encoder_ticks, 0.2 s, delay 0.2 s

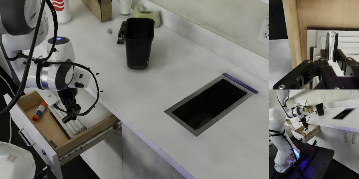R joints 21 20 2 -140 -1 161 41, 443 188 -32, -1 1 -100, 34 94 1, 26. Camera -142 -492 849, 63 41 -66, 55 -84 0
2283,2280,2069,453,2040,3880,2518,26

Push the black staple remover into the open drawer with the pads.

2359,2343,2050,416,2003,3978,2583,1
